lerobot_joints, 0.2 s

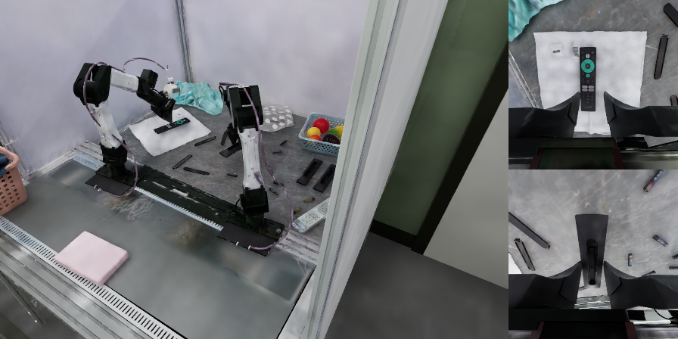R joints 37 115 92 -57 12 55, 330 -71 69, 26 -8 -96, -33 -94 -1, 44. L joints 8 87 52 -19 18 29, 363 323 83, 61 -23 -75, -43 -90 -7, 52. Camera -712 -644 902, 70 33 -64, 43 -90 0
{"right_j1.pos": 37.3, "right_j2.pos": 115.5, "right_j3.pos": 92.5, "right_j4.pos": -57.2, "right_j5.pos": 12.3, "right_j6.pos": 54.8, "right_grip.pos": 49, "left_j1.pos": 7.9, "left_j2.pos": 86.5, "left_j3.pos": 52.5, "left_j4.pos": -18.9, "left_j5.pos": 18.3, "left_j6.pos": 29.3, "left_grip.pos": 58}

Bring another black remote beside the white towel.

{"right_j1.pos": 42.0, "right_j2.pos": 120.5, "right_j3.pos": 100.3, "right_j4.pos": -63.0, "right_j5.pos": 14.0, "right_j6.pos": 65.0, "right_grip.pos": 0, "left_j1.pos": 5.2, "left_j2.pos": 82.1, "left_j3.pos": 49.9, "left_j4.pos": -16.1, "left_j5.pos": 15.8, "left_j6.pos": 24.3, "left_grip.pos": 78}
